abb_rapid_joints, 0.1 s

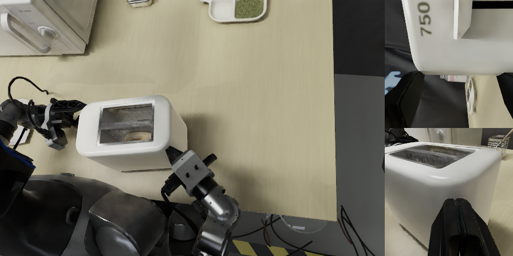R joints 38 -17 -19 -39 31 1 63, 140 -122 154, 64 76 -12, 76 -65 -9, 0. L joints -30 59 -26 22 85 -75 62, 221 94 128, 11 -99 2, -5 -2 -100, 70. Camera 29 -298 713, 27 22 -94, 12 -97 -20
T_ROB_R: MoveAbsJ [38.3,-16.7,-18.8,-38.5,30.9,0.9,63.1], vmax, fine, tool0;
T_ROB_R: g_MoveTo 0.0;
T_ROB_L: MoveAbsJ [-30.3,59.3,-26.1,22.1,84.6,-74.6,61.7], vmax, fine, tool0;
T_ROB_L: g_MoveTo 70.2;

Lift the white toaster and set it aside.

T_ROB_R: MoveAbsJ [38.6,-15.1,-14.9,-38.2,29.3,-2.2,65.8], vmax, fine, tool0;
T_ROB_L: MoveAbsJ [-33.2,58.1,-31.6,23.7,86.1,-73.2,66.4], vmax, fine, tool0;
T_ROB_L: g_MoveTo 72.3;
